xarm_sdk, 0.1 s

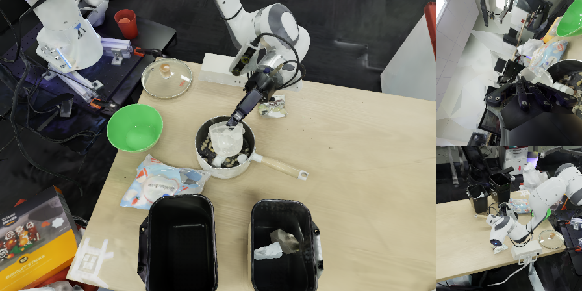R 601 -117 179, -17 -99 -1, -34 6 -94, 8. Camera 728 -449 765, -20 41 -89, 90 43 0
arm.set_servo_cartesian([600.8, -116.9, 178.9, -90.4, -20.1, 170.5])
arm.set_gripper_position(78)

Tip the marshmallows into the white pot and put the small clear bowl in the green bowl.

arm.set_servo_cartesian([614.5, -120.4, 181.0, -90.4, -38.6, 171.5])
arm.set_gripper_position(0)
